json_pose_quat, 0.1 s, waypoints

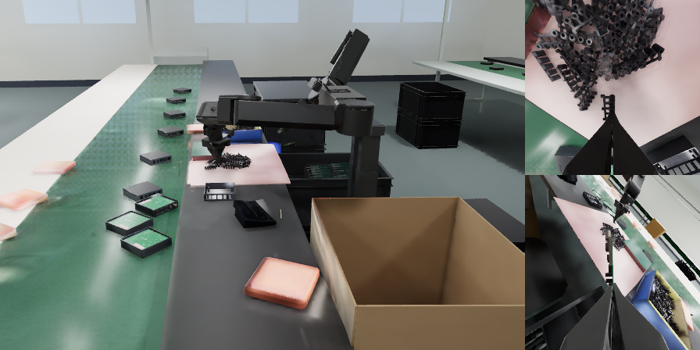R 96 -419 144, 76 52 -39, 64 -53 56, 2. L 470 -96 56, -6 -6 -100, -73 68 0, 0. Camera 475 1723 650, -10 -93 -34, -99 10 0
{"right": {"position": [0.096, -0.419, 0.144], "rotation": [0.016, 0.677, 0.486, 0.553], "gripper": 0.002}, "left": {"position": [0.470, -0.096, 0.056], "rotation": [0.042, 0.400, -0.915, 0.017], "gripper": 0.000}}

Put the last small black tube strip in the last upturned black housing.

{"right": {"position": [0.096, -0.419, 0.143], "rotation": [0.014, 0.676, 0.485, 0.555], "gripper": 0.000}, "left": {"position": [0.470, -0.075, 0.075], "rotation": [0.026, 0.447, -0.894, 0.012]}}
